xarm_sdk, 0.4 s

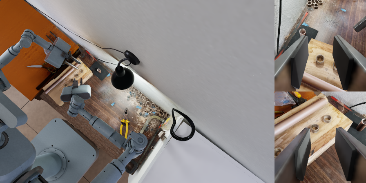R 428 106 146, 45 56 -70, 73 -68 -7, 33. L 497 174 167, 18 -70 -69, -94 -33 9, 32. Camera 395 -368 1382, 17 12 -98, 64 -77 2
right.set_servo_cartesian([428.0, 106.0, 146.5, -174.6, -45.5, 43.5])
right.set_gripper_position(315)
left.set_servo_cartesian([497.0, 173.9, 166.7, 172.6, -46.0, -65.0])
left.set_gripper_position(314)

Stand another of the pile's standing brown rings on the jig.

right.set_servo_cartesian([544.2, -90.9, 86.3, -177.8, -47.3, 29.9])
left.set_servo_cartesian([496.9, 173.9, 166.6, 172.6, -46.0, -65.0])
left.set_gripper_position(313)
